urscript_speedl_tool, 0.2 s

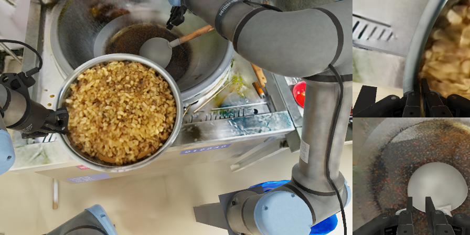R 35 644 702, -43 89 -12, -5 11 99, 18. L -266 592 209, 21 97 11, 87 -24 43, 4. Camera 755, 9 91 40, 100 -10 0

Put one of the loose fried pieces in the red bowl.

speedl(in_tool([0.090, -0.206, -0.213, -0.29, -0.51, 0.61]), a=5) # right
rq_move(202) # right
speedl(in_tool([0.000, 0.000, 0.000, 0.00, 0.00, 0.00]), a=5) # left
rq_move(255) # left
